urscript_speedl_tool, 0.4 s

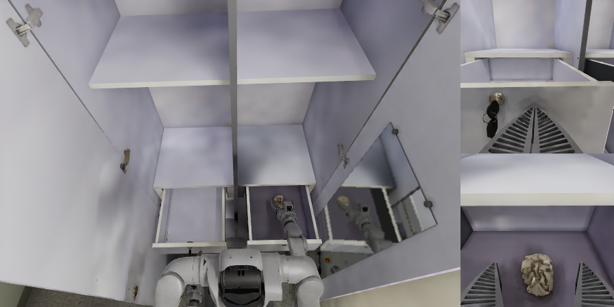R 288 1455 624, -1 60 80, 100 0 1, 118. L -203 1438 315, 4 20 98, 100 0 -4, 0. Camera 1375, -2 82 57, 100 3 0

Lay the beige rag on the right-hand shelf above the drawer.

speedl(in_tool([-0.046, -0.002, 0.086, 0.00, 0.00, 0.00]), a=5) # right
rq_move(0) # right
speedl(in_tool([-0.001, 0.000, -0.001, 0.00, 0.00, 0.00]), a=5) # left
rq_move(255) # left
